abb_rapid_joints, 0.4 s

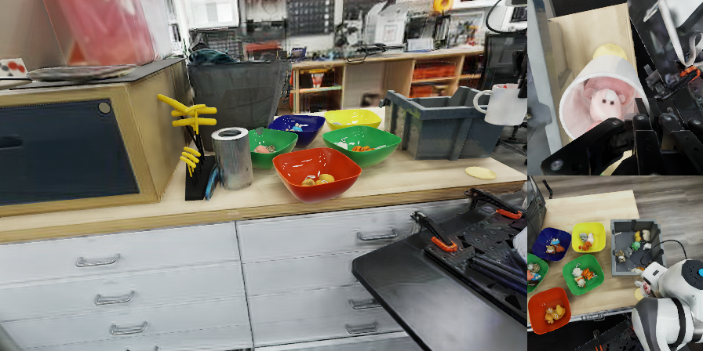R joints -16 -42 -29 -162 -20 123 -87, 237 -220 232, 3 3 -100, -85 52 -1, 6. Camera -98 578 398, 82 -33 -47, -41 -91 -7
MoveAbsJ [-16.2,-41.7,-29.3,-162.4,-20.0,123.1,-87.5], vmax, fine, tool0;
g_MoveTo 6.5;

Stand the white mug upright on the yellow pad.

MoveAbsJ [-10.3,-33.6,-42.1,-166.1,-26.6,136.1,-110.3], vmax, fine, tool0;
g_MoveTo 0.0;
